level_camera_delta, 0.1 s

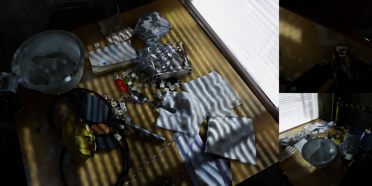R -491 752 329, 0 100 0, -77 0 64, 17. Camera 768, -3 89 46, 100 3 0

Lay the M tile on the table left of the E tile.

R500498499500500500483
